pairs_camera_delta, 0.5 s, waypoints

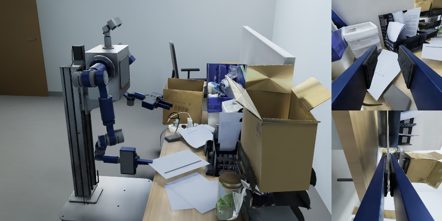R -87 295 1779, 99 6 -12, 1 -94 -35, 2. L 25 -27 2110, 89 30 -35, -46 45 -77, 31. Camera 940, 0 -94 -34

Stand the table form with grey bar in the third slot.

R: position x=+36 y=-126 z=-30 rotation rx=-20.8 ry=-6.9 rz=-0.3 grip=-2 | L: position x=-1 y=+1 z=-2 rotation rx=+0.2 ry=+0.0 rz=-0.3 grip=-1
